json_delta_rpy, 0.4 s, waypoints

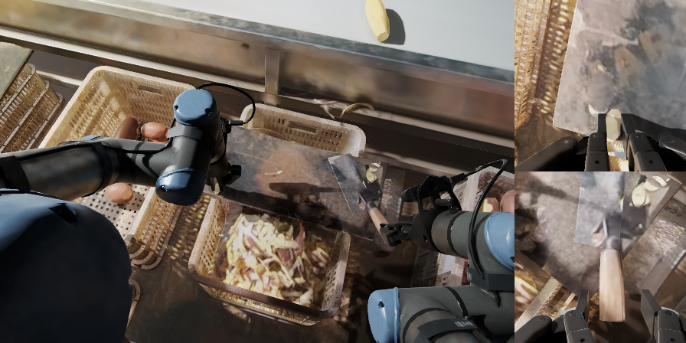R 469 -210 355, 34 26 -91, 62 -79 1, 48. L 464 214 299, 0 0 -100, 29 -96 0, 15. Camera 152 -1 1053, 44 15 -88, 30 -95 -1

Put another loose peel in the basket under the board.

{"right": {"position": {"x": 0.2, "y": -0.3, "z": 0.1}, "rotation": {"roll": 0.0, "pitch": -0.1, "yaw": 0.0}}, "left": {"position": {"x": -31.1, "y": -51.6, "z": 30.5}, "rotation": {"roll": 1.9, "pitch": -3.7, "yaw": 21.8}, "grip": 0.00}}
